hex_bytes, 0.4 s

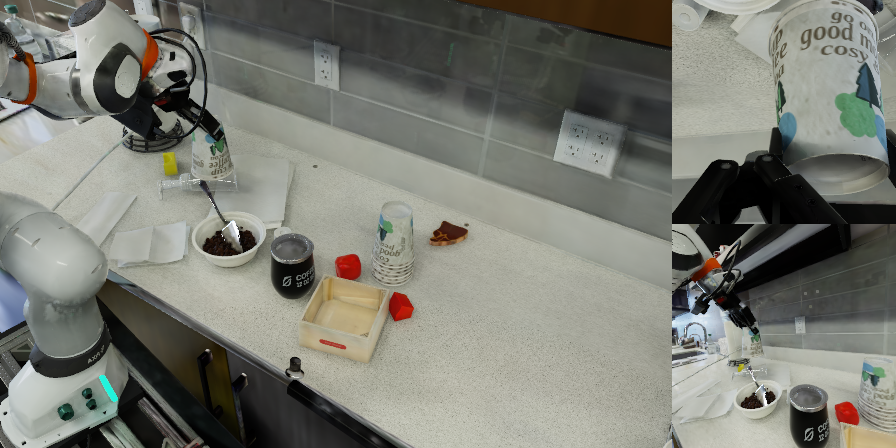R -258 641 1110, 40 83 38, -71 1 71, 63. Camera 896, 0 62 78, 100 0 0

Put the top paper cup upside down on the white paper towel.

AD0CBE8127ED80480F4AA
